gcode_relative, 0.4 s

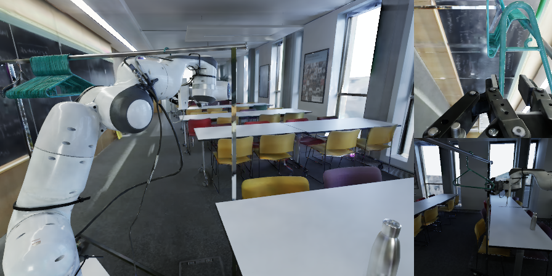R 604 320 647, -27 96 0, 1 0 100, 31. Camera -33 -526 670, 72 65 -25, 66 -75 -4

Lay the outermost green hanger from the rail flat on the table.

G91 G1 X-60.7 Y36.4 Z-62.9 A0.1 B0.1 C2.6 S31.5
